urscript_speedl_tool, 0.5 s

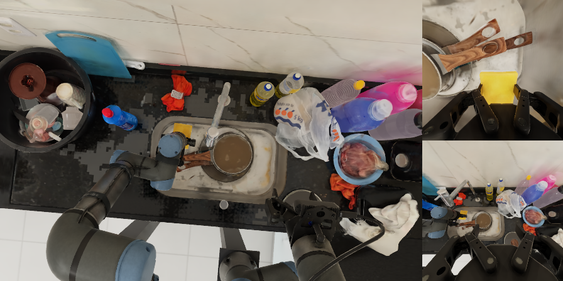R 206 710 -99, 5 86 50, 100 -1 -9, 87. L -130 1219 63, 1 99 11, -98 -1 17, 69. Camera 1331, 0 100 5, 100 0 0

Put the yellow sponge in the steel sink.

speedl(in_tool([0.000, 0.000, 0.000, 0.00, 0.00, 0.00]), a=5) # right
rq_move(1) # right
speedl(in_tool([0.014, 0.001, 0.146, 0.01, 0.01, -0.04]), a=5) # left
rq_move(171) # left
